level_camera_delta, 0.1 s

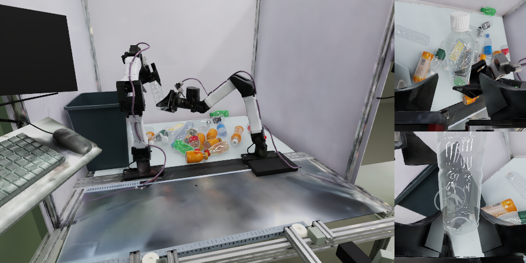R -212 337 1241, -96 -10 25, 16 57 81, 55. L -251 229 1254, 20 54 82, 92 -38 2, 86. Camera 608, -1 37 93, 100 2 0

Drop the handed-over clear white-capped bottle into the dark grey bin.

R500500500500500500460 L506513528501499503501
